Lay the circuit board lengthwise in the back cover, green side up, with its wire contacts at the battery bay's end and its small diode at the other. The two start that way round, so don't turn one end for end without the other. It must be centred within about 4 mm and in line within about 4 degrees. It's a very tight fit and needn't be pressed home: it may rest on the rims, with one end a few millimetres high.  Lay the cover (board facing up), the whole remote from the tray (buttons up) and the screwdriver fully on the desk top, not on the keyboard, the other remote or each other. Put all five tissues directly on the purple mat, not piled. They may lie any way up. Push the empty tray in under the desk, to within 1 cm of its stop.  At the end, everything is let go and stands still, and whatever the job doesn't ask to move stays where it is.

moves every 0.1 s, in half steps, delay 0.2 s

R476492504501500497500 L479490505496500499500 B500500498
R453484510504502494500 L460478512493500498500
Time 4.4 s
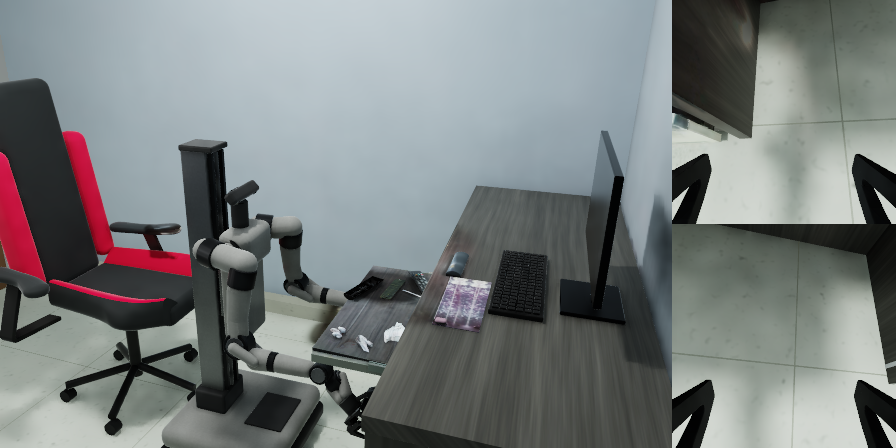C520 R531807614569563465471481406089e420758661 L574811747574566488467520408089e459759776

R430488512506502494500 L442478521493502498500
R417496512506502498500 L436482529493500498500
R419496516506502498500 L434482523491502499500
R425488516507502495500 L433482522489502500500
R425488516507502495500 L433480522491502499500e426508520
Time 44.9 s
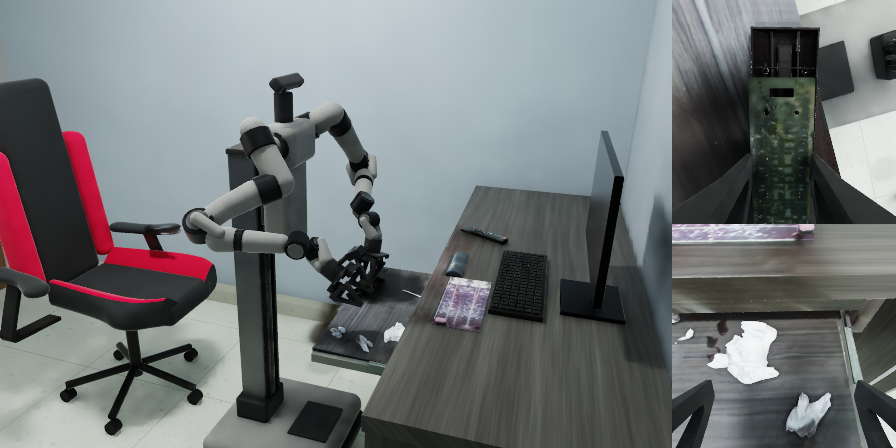C520 R521690609578554468463499407089e403648638 L523714685485597481421500561036e522637776

L495508491
L493510492500500500504
L491510493
L494506496500500500490
L497502497
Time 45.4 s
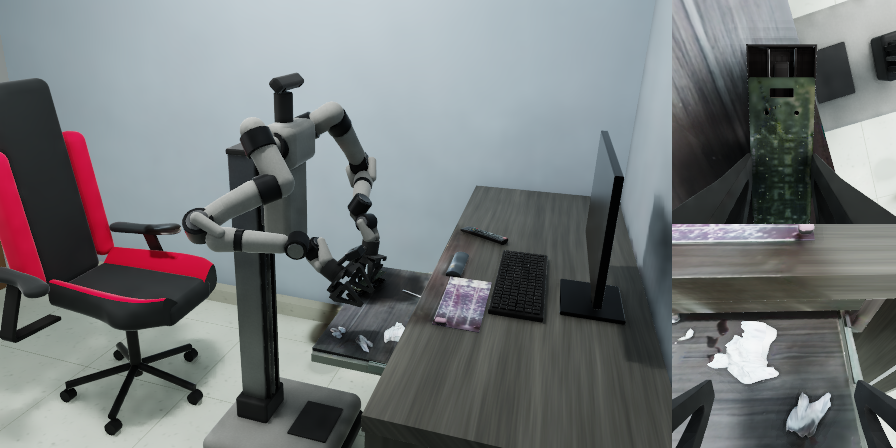C520 R521690609578554468463499407089e403648638 L522715684486597481421500561036e522639774

L502502499502500499504
hold
L500500500502500499490
hold
hold
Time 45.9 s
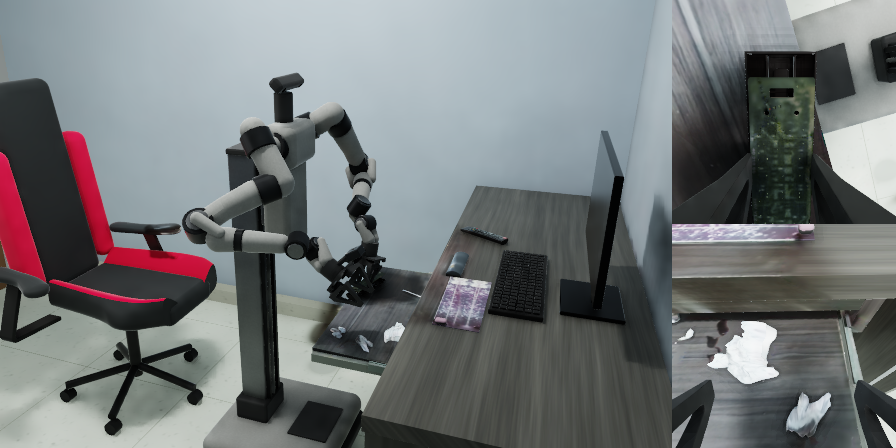C520 R521690609578554468463499407089e403648638 L521716683485597481421500561036e521640773

L500500500500500500504
hold
L501498502500500500490
L499500498
L496504495500500500504
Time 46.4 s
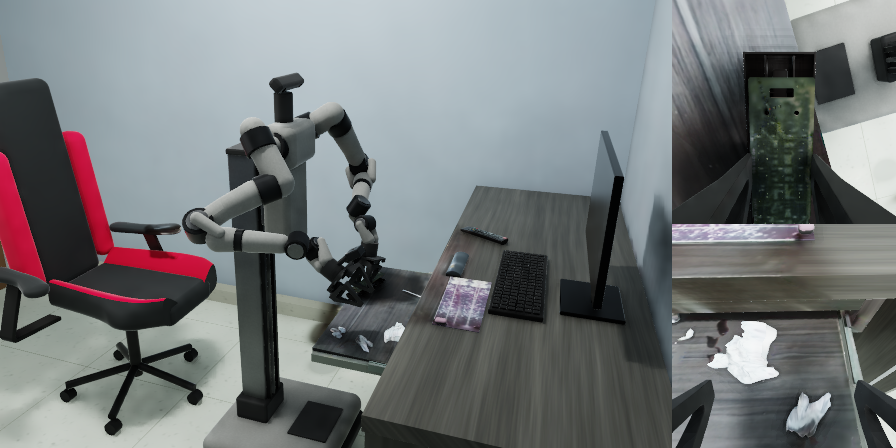C520 R521690609578554468463499407089e403648638 L521716683486597482421500561036e521640773

L495506491
L493506492501500502490
L493506492
L493504494
L494502496500500500504
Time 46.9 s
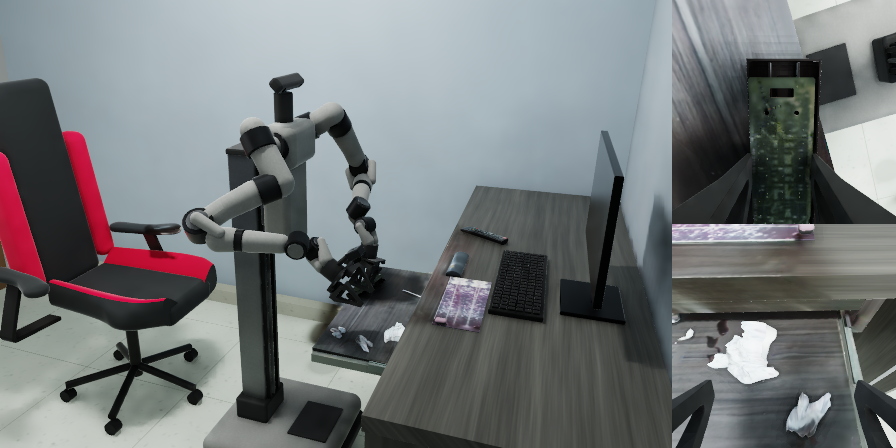C520 R521690609578554468463499407089e403648638 L521717682486597482421500561036e521641772

L496500499
L496500501500500500490
hold
hold
L498500501500500500504
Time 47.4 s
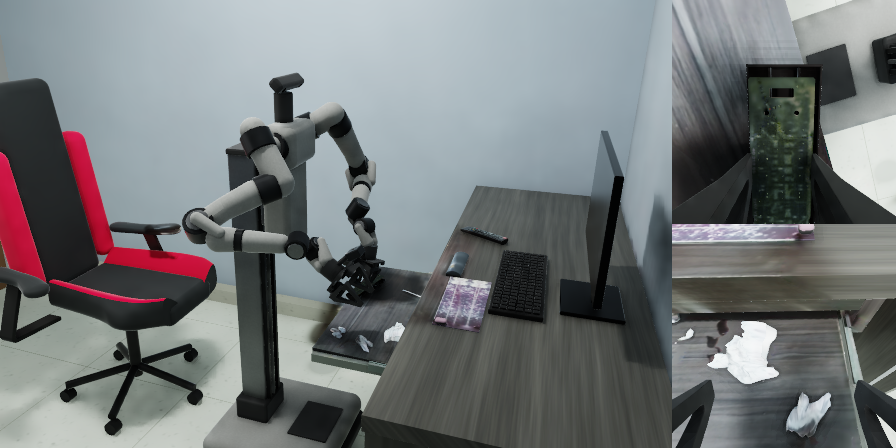C520 R521690609578554468463499407089e403648638 L520717681486597482421500561036e521641771

hold
L500498500500500500490
hold
L500498500500500500525
L500498500500500500525
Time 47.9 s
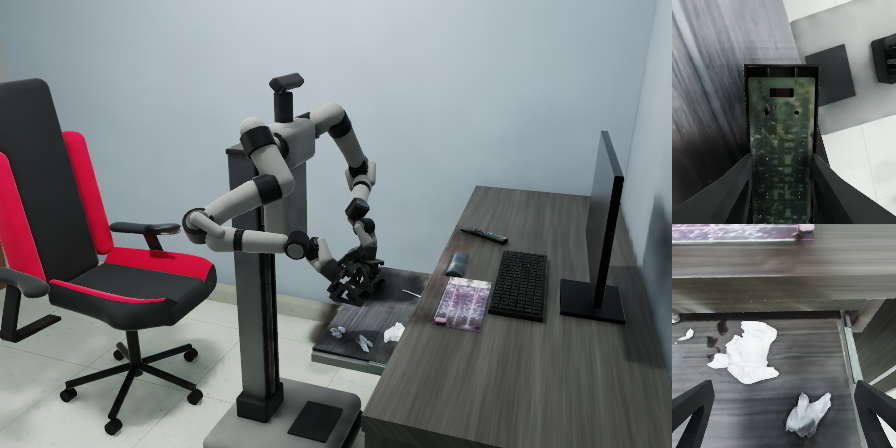C520 R521690609578554468463499407089e403648638 L520717681486597482421500561036e521641771

L500498500500500500517
hold
hold
hold
hold
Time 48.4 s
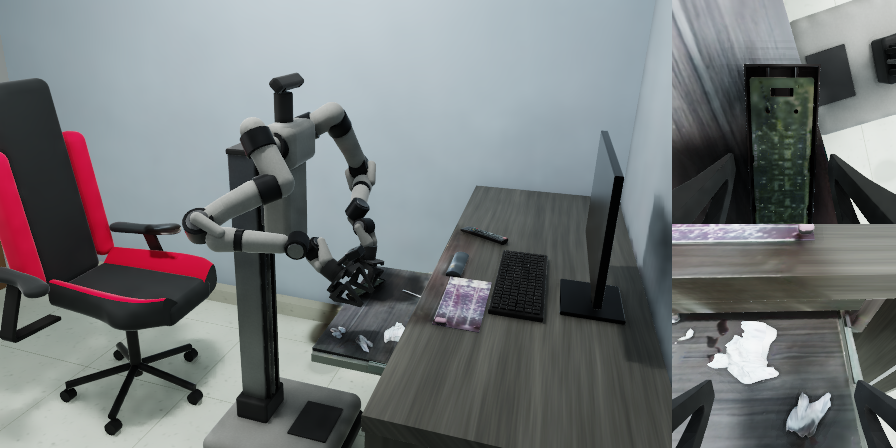C520 R521690609578554468463499407089e403648638 L520717681486597482421500561059e521641771

L500504500
L500510500
L500512500
L501512497
L502510495
L502508495
L502502495
L504498492
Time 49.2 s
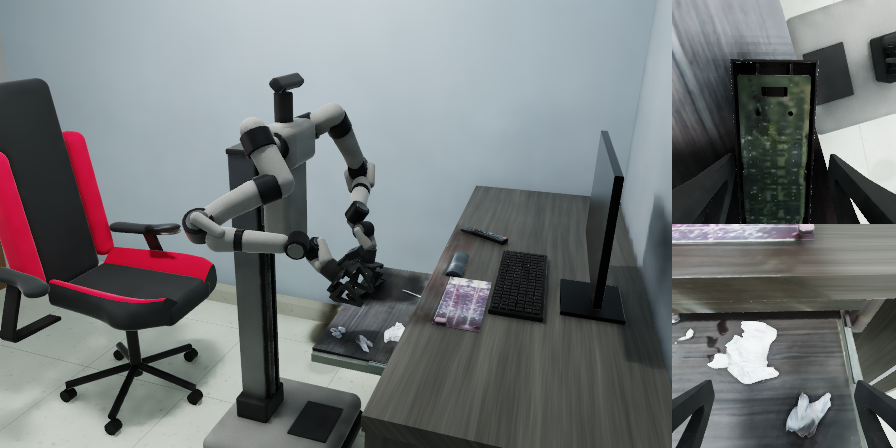C520 R521690609578554468463499407089e403648638 L520721682485597483421498561059e520642771

L504498492
L504498494
L504498494
L503498497
L503498497
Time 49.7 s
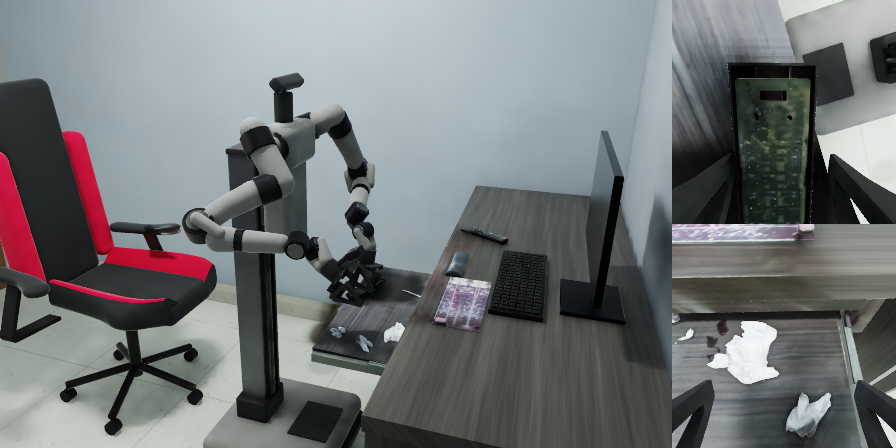C520 R521690609578554468463499407089e403648638 L519721682485597483421499561059e520643771

hold
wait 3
L500498500500500500471
L500498500500500500471
L500498500500500500483
L500498500500500500488
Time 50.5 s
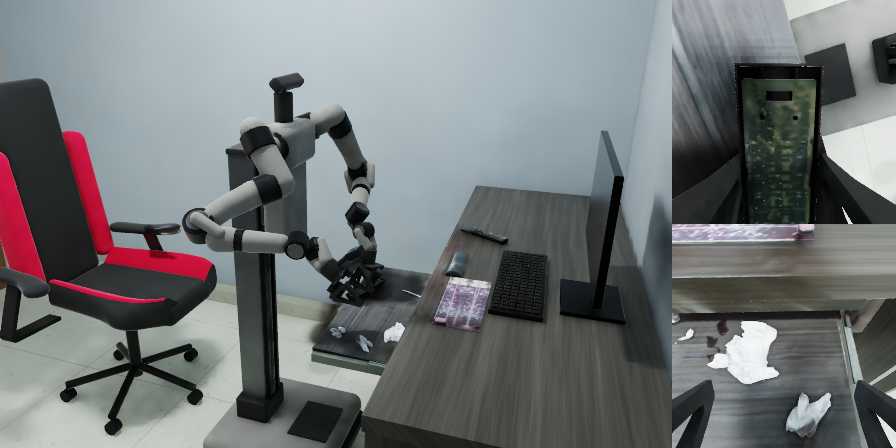C520 R521690609578554468463499407089e403648638 L520721681485597482421499561045e520643771

L500498500500500500488
L500498500500500500488
L504476501500498500490
L506454500
L530440502500484500490
L552444509501470502490
L568448511503464501490
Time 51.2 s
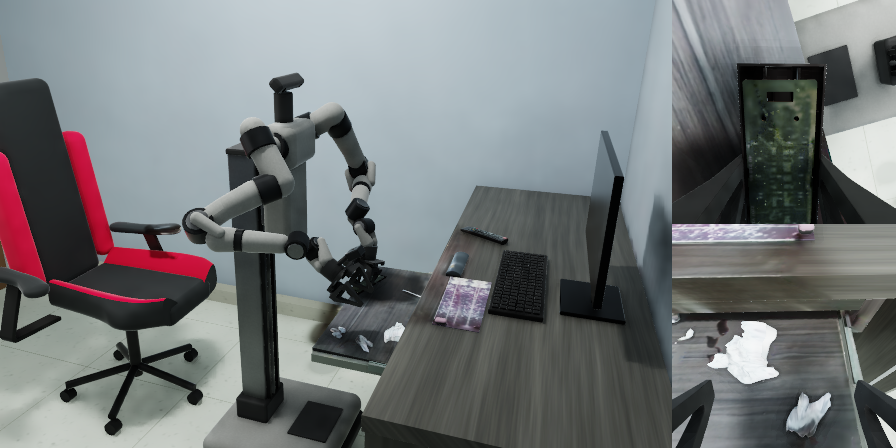C520 R521690609578554468463499407089e403648638 L521716680487597481420501560043e521641771

L564448511503464503490
L562446505501466504490
L563446503499466503490
L560444501499466503490
L558446502499464504490
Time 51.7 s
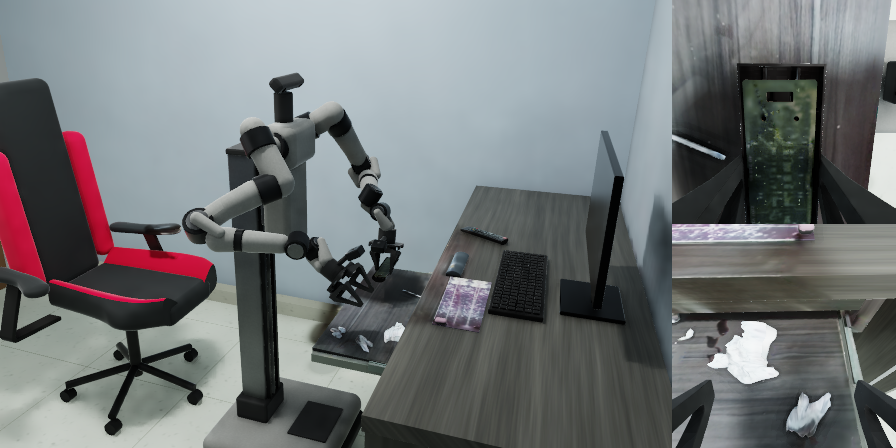C520 R521690609578554468463499407089e403648638 L539703682493597479405501532043e524639771

L558446500501466504490
L558448500501468502490
L545458501499474503490
L535468502499478503490
L511486500501490504490
